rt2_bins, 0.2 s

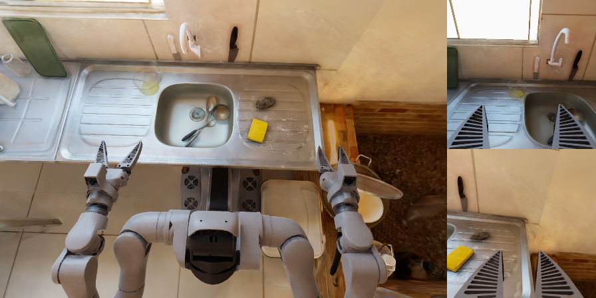R 284 -395 586, 90 -9 -43, -3 -99 13, 61. L 270 337 611, 94 1 -34, 2 -100 2, 119. Camera -16 -23 1402, 34 1 -94, 4 -100 0

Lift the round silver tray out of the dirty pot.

0 131 96 107 101 150 133 123 128 128 128 128 128 128 2
